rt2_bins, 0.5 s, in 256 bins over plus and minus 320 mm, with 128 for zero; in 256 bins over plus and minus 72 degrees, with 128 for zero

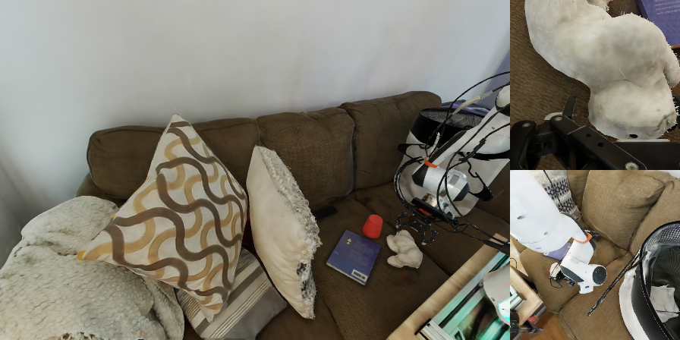R 312 -218 57, -7 61 -79, 99 12 0, 87. Camera 85 724 881, 68 -45 -58, -52 -85 6

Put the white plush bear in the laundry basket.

0 128 128 128 128 129 128 190
